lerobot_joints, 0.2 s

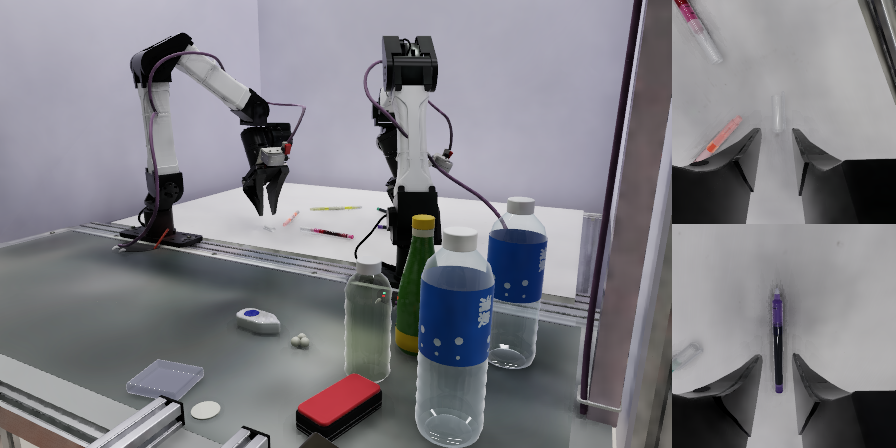R joints 28 115 86 -66 25 104, 337 -165 46, 12 -40 -91, -96 -27 0, 30. L joints -27 88 53 -55 34 90, 188 136 53, -27 -50 -82, -89 45 2, 31. Camera -770 -561 325, 85 45 -26, 47 -88 0
{"right_j1.pos": 28.5, "right_j2.pos": 115.2, "right_j3.pos": 85.8, "right_j4.pos": -65.6, "right_j5.pos": 24.5, "right_j6.pos": 104.2, "right_grip.pos": 35, "left_j1.pos": -27.2, "left_j2.pos": 88.4, "left_j3.pos": 52.6, "left_j4.pos": -55.4, "left_j5.pos": 34.4, "left_j6.pos": 90.1, "left_grip.pos": 36}

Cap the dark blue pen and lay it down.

{"right_j1.pos": 28.5, "right_j2.pos": 115.2, "right_j3.pos": 85.8, "right_j4.pos": -65.6, "right_j5.pos": 24.5, "right_j6.pos": 104.2, "right_grip.pos": 34, "left_j1.pos": -27.1, "left_j2.pos": 88.2, "left_j3.pos": 52.0, "left_j4.pos": -54.8, "left_j5.pos": 34.2, "left_j6.pos": 89.9, "left_grip.pos": 37}
